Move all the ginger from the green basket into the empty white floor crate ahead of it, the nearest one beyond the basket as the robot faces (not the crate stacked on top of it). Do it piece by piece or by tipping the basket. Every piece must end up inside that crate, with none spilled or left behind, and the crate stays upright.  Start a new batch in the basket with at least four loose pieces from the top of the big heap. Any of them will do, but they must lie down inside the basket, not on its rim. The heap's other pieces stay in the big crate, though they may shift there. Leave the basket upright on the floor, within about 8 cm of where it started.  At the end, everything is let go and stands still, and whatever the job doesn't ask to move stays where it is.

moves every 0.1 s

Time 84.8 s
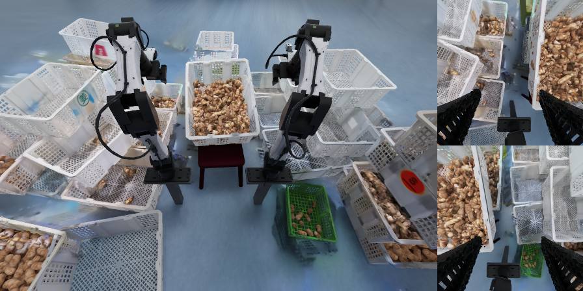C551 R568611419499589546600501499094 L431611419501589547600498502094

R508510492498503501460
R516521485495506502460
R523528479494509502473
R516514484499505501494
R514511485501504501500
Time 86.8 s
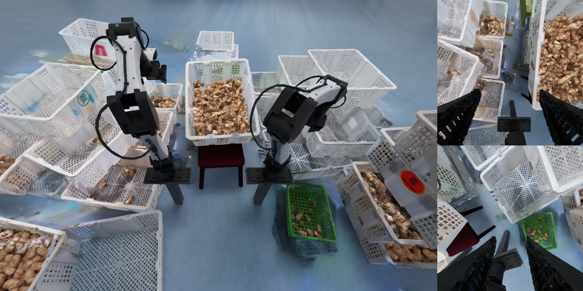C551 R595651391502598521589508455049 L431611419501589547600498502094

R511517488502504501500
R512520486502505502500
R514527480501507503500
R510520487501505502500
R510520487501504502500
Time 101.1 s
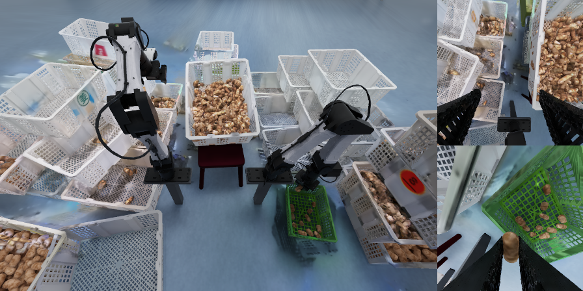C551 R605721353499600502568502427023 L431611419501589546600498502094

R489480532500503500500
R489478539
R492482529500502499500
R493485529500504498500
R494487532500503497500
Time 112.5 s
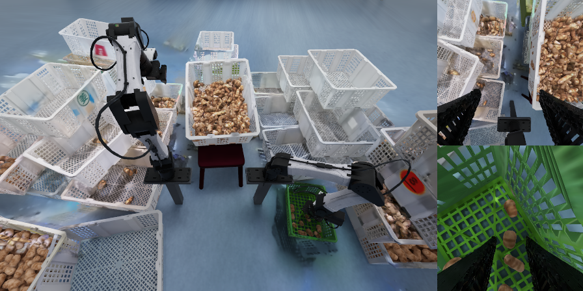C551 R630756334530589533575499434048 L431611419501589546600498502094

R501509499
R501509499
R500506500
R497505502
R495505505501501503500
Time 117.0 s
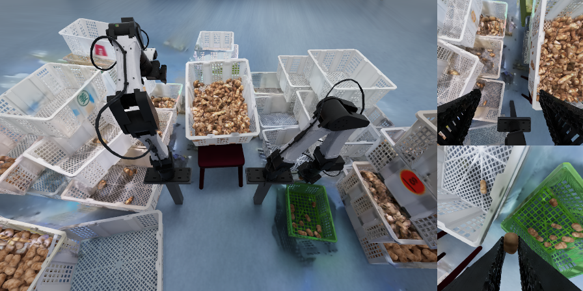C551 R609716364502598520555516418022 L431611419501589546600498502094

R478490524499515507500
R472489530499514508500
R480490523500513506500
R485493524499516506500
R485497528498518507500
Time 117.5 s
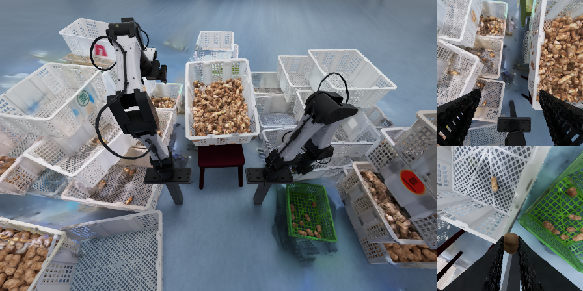C551 R601713374497598518547518413022 L431611419501589546600498502094

R482498536497517508500
R488498528498516506500
R499503528497519504500
R507509533496521503500
R509514540495521502500
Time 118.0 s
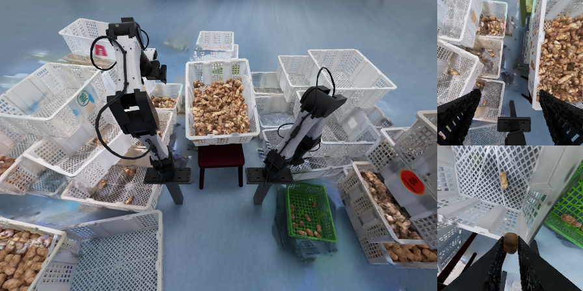C551 R594715386491599514535516408022 L431611419501589546600498502094

R510510533497518500500
R514512531497519498500
R518516532497520497500
R521522540497519496500
R519517533499516495500
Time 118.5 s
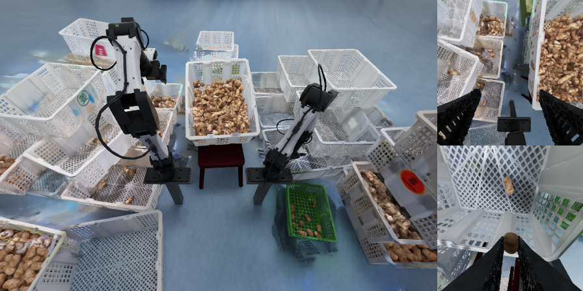C551 R596722400491599507519509402022 L431611419501589546600498502094

R519519531500516495500
R518523531500516494500
R519530536499516494500
R516523531500513494500
R516525528501513494500
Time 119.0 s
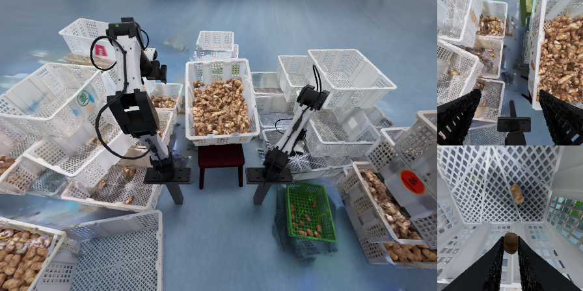C551 R598732409495600504507504400022 L431611419501589546600498502094

R515529525500513495500
R514536526499513495500
R512529522500511495500
R510525516500509496500
R511523512500507496500
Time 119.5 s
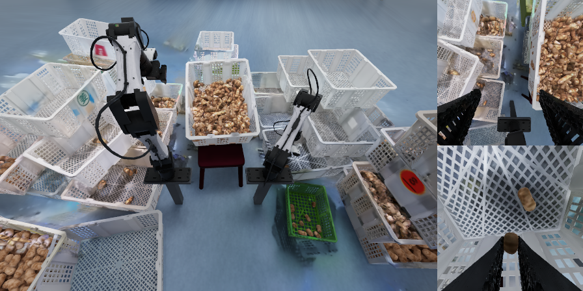C551 R599744415498600500498500400022 L431611419501589546600498502094

R511524511500506497500
R509522509500505497500
R508516508501505497500
R508513507501504497500
R508512507502504498500
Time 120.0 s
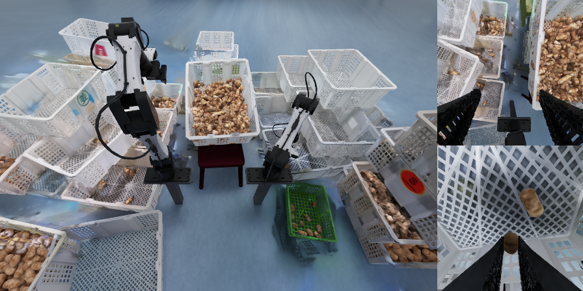C551 R599750416498600498495498400022 L431611419501589546600498502094

R508513507502503498500
R508513506501503498500
R507513505501503498500
R507511505501503498500
R507508505501503498500
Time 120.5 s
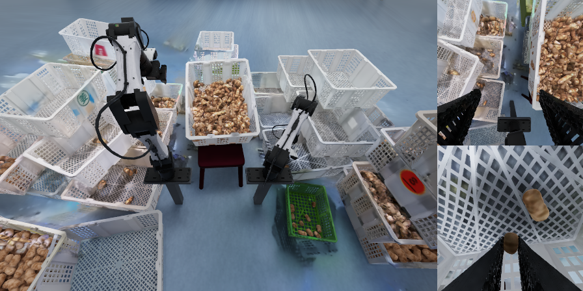C551 R599754416497600497495497400022 L431611419501589546600498502094

R507506505502503498500
R507504505502503498500
R507504505502503498500
R507504505502503498500
R507504504502503498500
R506503504501502498500
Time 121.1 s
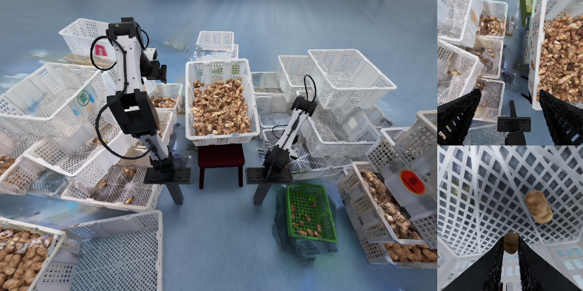C551 R600755417498600498494498400022 L431611419501589546600498502094

R505502502
R504501501
R503500500
hold
hold
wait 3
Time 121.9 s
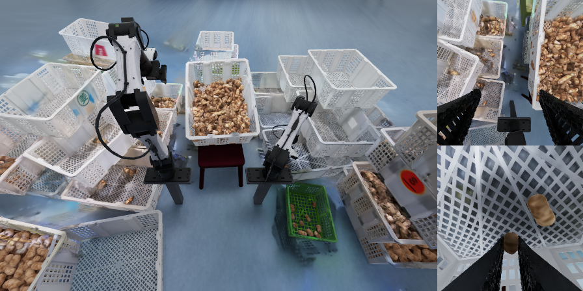C551 R601755418500600499493499400022 L431611419501589546600498502094

R500490500500500500520
R500481500500500500520
R499457496500502500513
R499433493501505500500
R499417487502508500500
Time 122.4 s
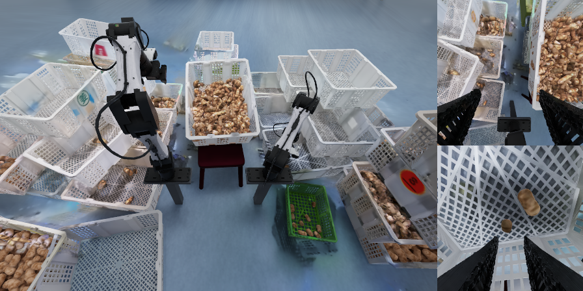C551 R600745416500600499491499400042 L431611419501589546600498502094

R499415482503511499500
R493426463502515501500
R486436447500518503500
R485451444499518504500
R488462450500517504500
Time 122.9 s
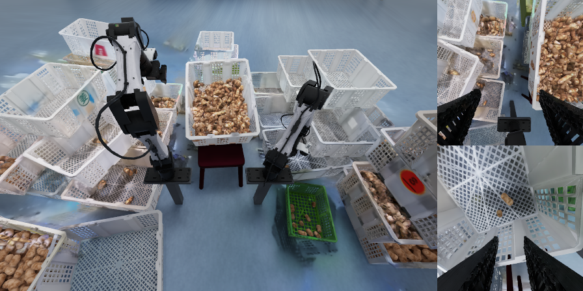C551 R600720405503600503474504403042 L431611419501589546600498502094

R489470456501516503500
R489479466501512503500
R492482465502511504500
R497485463502512503500
R498485455502514504500
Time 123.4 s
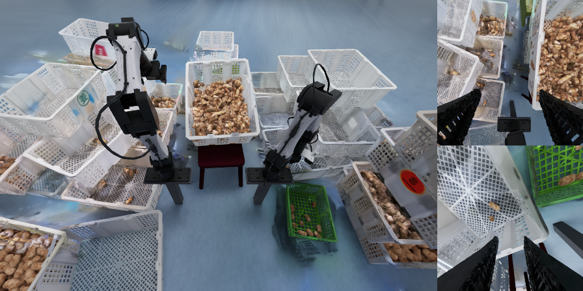C551 R601713390504600504456505411042 L431611419501589546600498502094

R495487466502509503500
R498490468503507503500
R502493467503506503500
R506495460503508503500
R503495469503505503500
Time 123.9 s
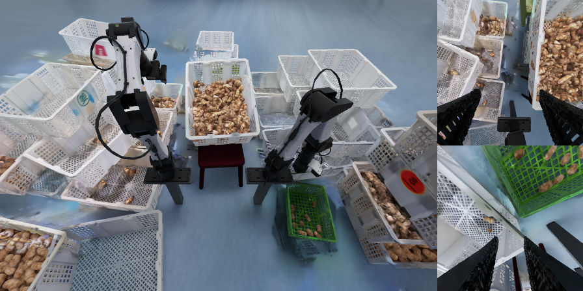C551 R607710373505600503436506423042 L431611419501589546600498502094

R503496472503503503500
R504498472503503503500
R508500467504505503500
R507500474503503502500
R508504476503502502500
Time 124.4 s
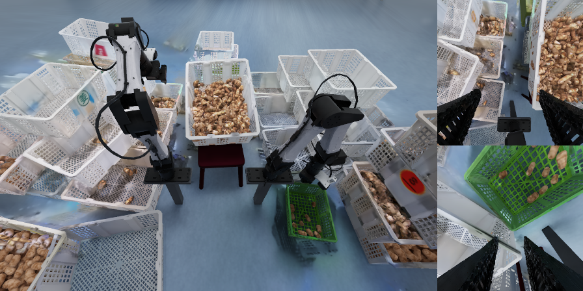C551 R611711359504600503427505432042 L431611419501589546600498502094

R511506475503502502500
R515509470503505501500
R514506476503504500500
R514509478503503499500
R517513477502504498500
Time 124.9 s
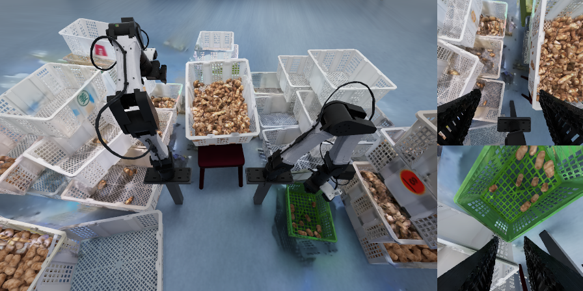C551 R615716347500600503420502440042 L431611419501589546600498502094

R520518471502507497500
R518513477502506497500
R518516479501506496500
R519520479500507496500
R518527475500509497500
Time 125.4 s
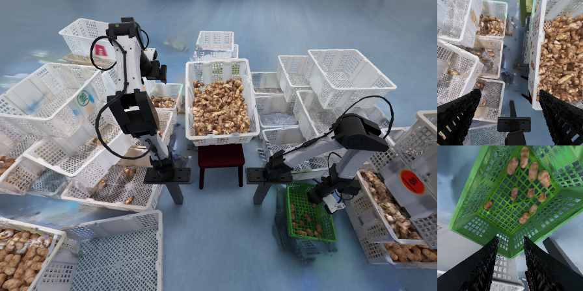C551 R619723338500600503414501450042 L431611419501589546600498502094

R515521478499508497500
R515523479499507496500
R514527480498508497500
R513534479498510497500
R509527482498509498500
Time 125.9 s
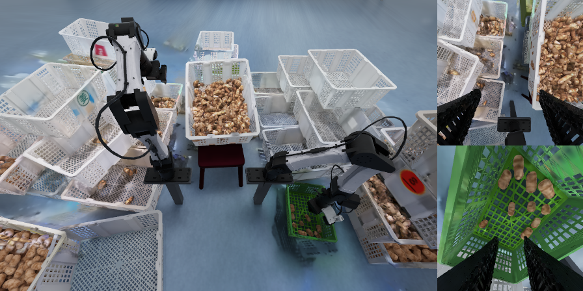C551 R622738329499600502408500461042 L431611419501589546600498502094

R508523486498507497500
R509519489498505497500
R508519491498504497500
R505517492498504497500
R504512493499503498500
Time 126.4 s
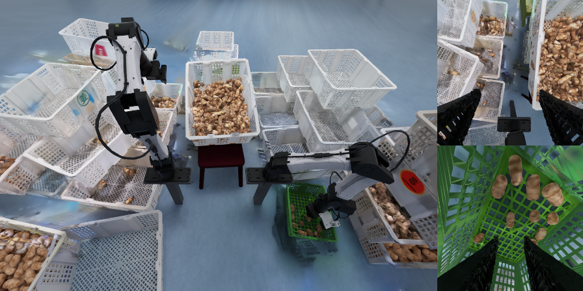C551 R623747327499600501406499466042 L431611419501589546600498502094

R504509494499503498500
R505508495499502498500
R504508496
R502508497
R502508497
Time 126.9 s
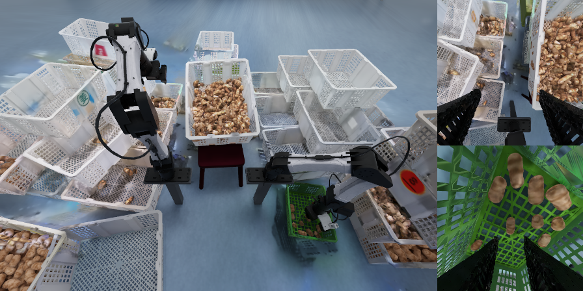C551 R623751326500600500406500467042 L431611419501589546600498502094

R502506497
R502504497
R502501498
R502499498
R502499497
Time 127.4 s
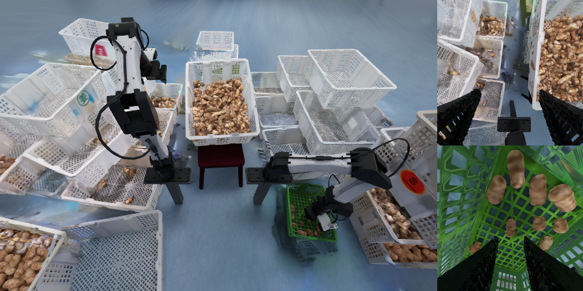C551 R623752326500600500406500467042 L431611419501589546600498502094

R502499497
R502499498
R502499498
R501499499
hold
hold
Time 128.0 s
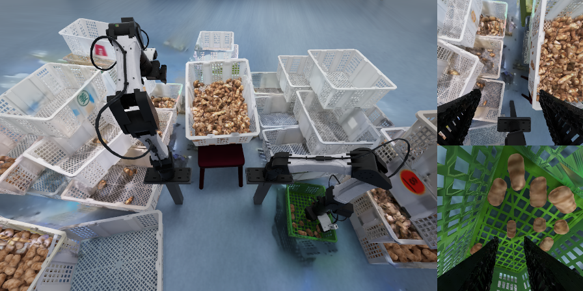C551 R624752325501600499405501468042 L431611419501589546600498502094

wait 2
R502507498500502500500
R504512497500503500500
R505517496500504500500
R503517497500504500500
R502514498500503501500
R502511498
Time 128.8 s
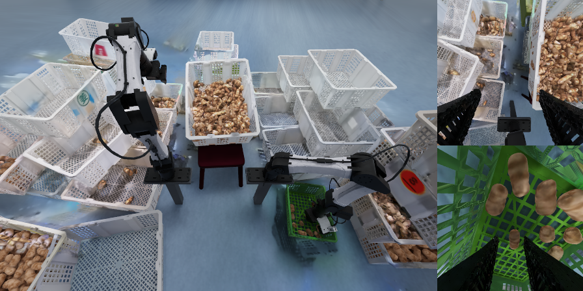C551 R626757324501600499404501472042 L431611419501589546600498502094

R499508500
R494508503501500502500
R490509504501499503500
R489509505502498504500
R488509505502498504500
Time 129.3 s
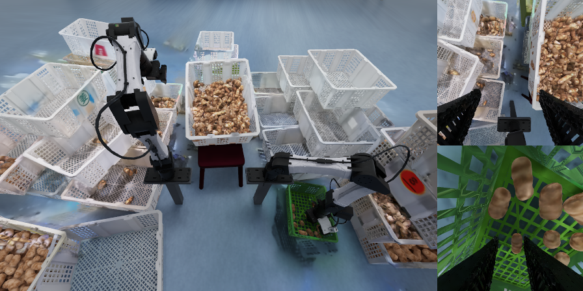C551 R627758323503600499404502472042 L431611419501589546600498502094

R488508506502498504500
R488508506502498504500
R488508506502499504500
R488508506502499504500
R487508506502498504500
R488507506502498504500
R498500502
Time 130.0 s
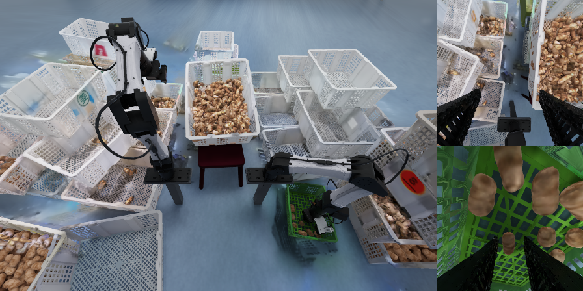C551 R623760325499600500404499472042 L431611419501589546600498502094

R503497500
R503497501
R503497500
R503497500
R503497501
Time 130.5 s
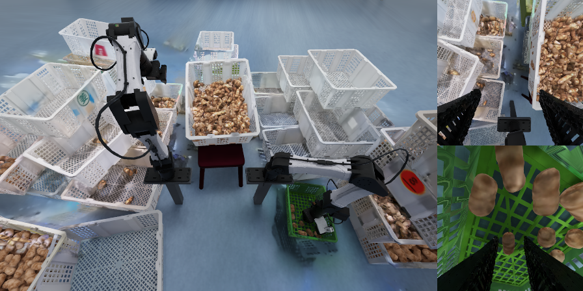C551 R623760325498600500404498471042 L431611419501589546600498502094

R502497501
R503497501
R502497500
R502497500
R502497500500501499495
R502498500500501499495
R502498499500501499492
R502498499500501499492
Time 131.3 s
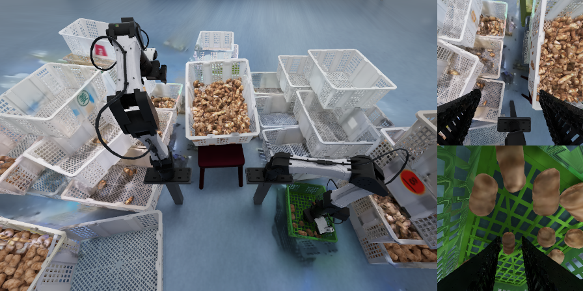C551 R623760325498600500404498471035 L431611419501589546600498502094

R502498500500501499492
R501498500500500500492
R500500501500500500492
R498500501500500500492
R498501501500501500492
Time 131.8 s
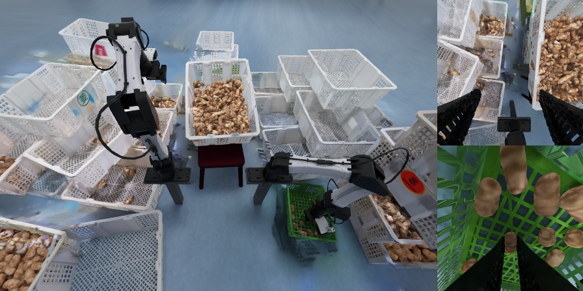C551 R624760324499600500404499471020 L431611419501589546600498502094

R498501500500501500492
R500500500500500500493
R501500500500500500493
R501500500500500500495
R501500499500500500506
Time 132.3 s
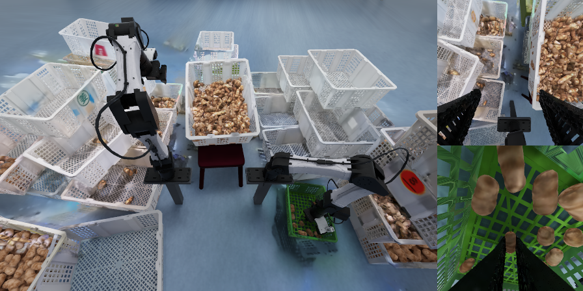C551 R623760325499600500404499471017 L431611419501589546600498502094

hold
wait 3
R502490500
R504479500
R505457503500499498500
R504442507500498498500
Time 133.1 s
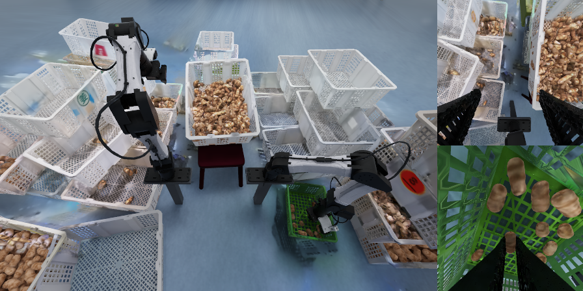C551 R626751324501600499404501471017 L431611419501589546600498502094

R500435516500497497500
R495437525500495497500
R489443536500494497500
R484448541500494497500
R479454546500494496500
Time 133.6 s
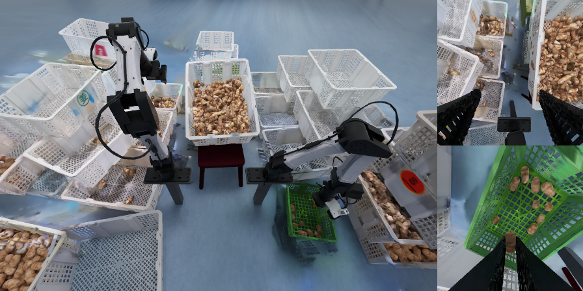C551 R625725334510599498408508462017 L431611419501589546600498502094

R477458548500494495500
R476469546500495496500
R478479541500496497500
R479486537500497498500
R483493523
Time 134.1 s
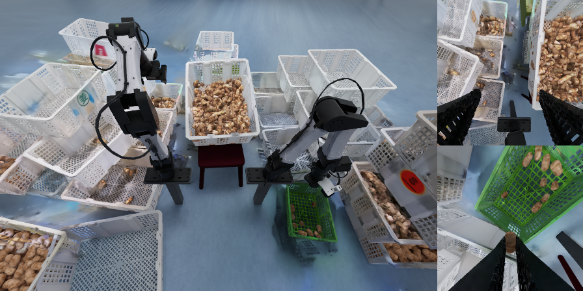C551 R618712353517599501414515451017 L431611419501589546600498502094

R484495523498500499500
R485496526497501499500
R481496534495499499500
R487497522496501499500
R489500520494503499500
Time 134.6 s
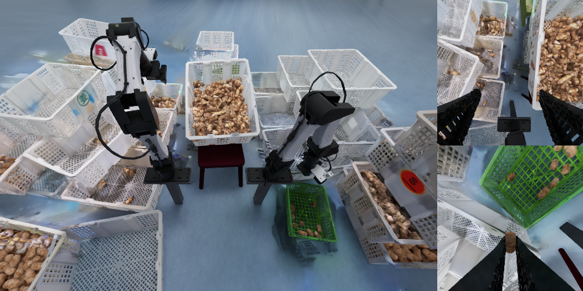C551 R613709367518598502418517446016 L431611419501589546600498502094

R488503522493503499500
R487503531491501498500
R492503521493502498500
R498505520492504497500
R499508523491503497500
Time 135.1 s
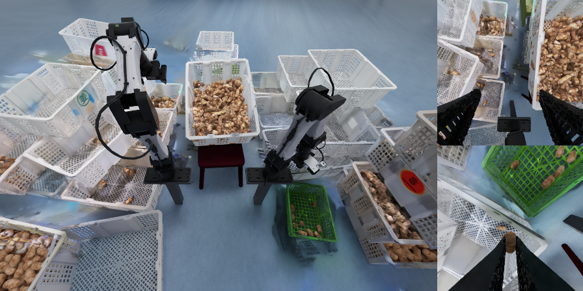C551 R609709378520598499420516442016 L431611419501589546600498502094

R498511533490501496500
R499508523492501496500
R502511520492502496500
R502514520491501496500
R502518529490499496500
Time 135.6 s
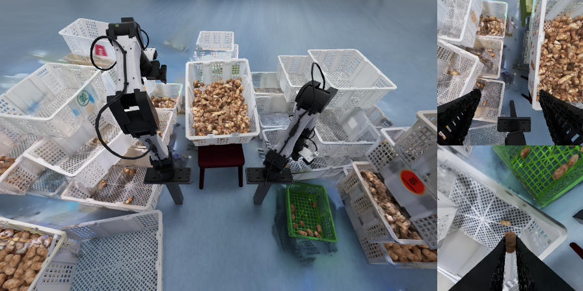C551 R607712391522597494423514438016 L431611419501589546600498502094

R501514522492499496500
R503516519492499496500
R503520518491498496500
R503527525490495497500
R501521518491496497500
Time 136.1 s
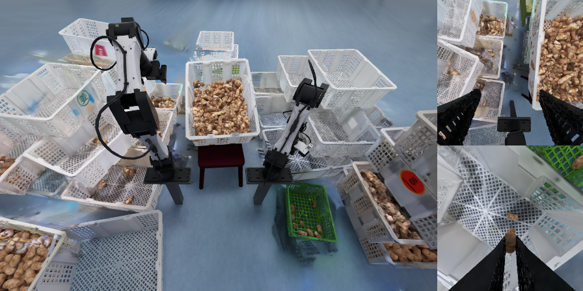C551 R608718406525597492428513432016 L431611419501589546600498502094

R503524514491497497500
R504529512490496497500
R505537518490495497500
R502529510491495498500
R502531506491496498500
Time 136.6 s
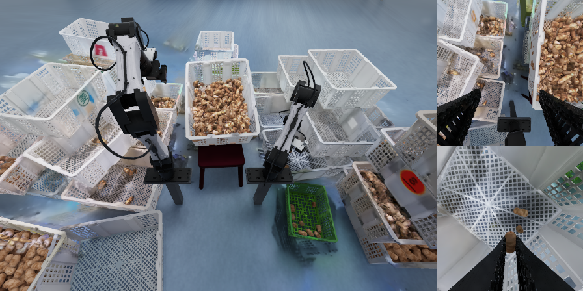C551 R609727417526596489432510427016 L431611419501589546600498502094

R503536503490496498500
R504545505489495499500
R500538499490496499500
R500533492490496499500
R501530489490497499500
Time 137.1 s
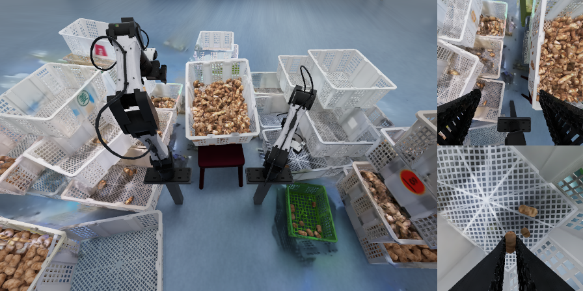C551 R610738421525596486434507425016 L431611419501589546600498502094

R502531489490497499500
R500530487490497499500
R499525485491497499500
R499522484491498499500
R500520485492498499500
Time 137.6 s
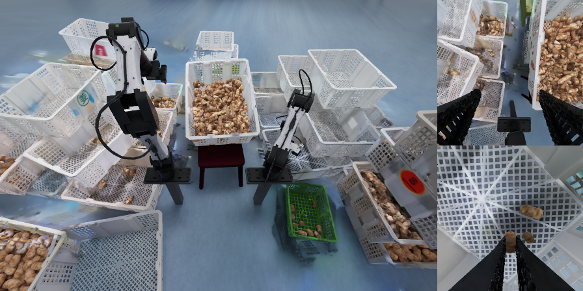C551 R611745422525596484434504425016 L431611419501589546600498502094

R500520485492498499500
R500520484492498499500
R500521483492498499500
R500520483492499499500
R500517483492498499500
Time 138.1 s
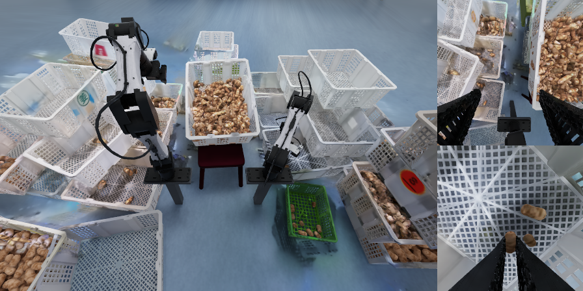C551 R611749422524596483434503425016 L431611419501589546600498502094

R500514484493498499500
R500512484493498499500
R500512484493498499500
R500512484493498499500
R499512485493498499500
R499510486493499499500
